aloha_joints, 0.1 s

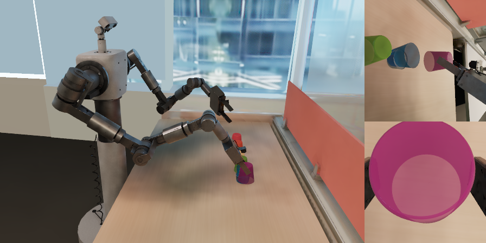R joints 147 -92 -85 -59 0 81 -10, 747 -284 141, 57 7 -82, 12 -99 0, 62. L joints -122 -90 125 -99 -30 60 -63, 685 71 281, 56 -71 -43, 0 -52 85, 94. Camera 568 -1498 808, -9 93 -34, 100 10 0
[-2.133, -1.572, 2.179, -1.723, -0.520, 1.051, -1.105, 1.00, 2.563, -1.613, -1.477, -1.036, -0.001, 1.413, -0.172, 0.66]

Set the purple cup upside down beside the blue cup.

[-2.138, -1.573, 2.177, -1.724, -0.520, 1.049, -1.104, 1.00, 2.561, -1.613, -1.476, -1.035, -0.005, 1.410, -0.177, 0.47]
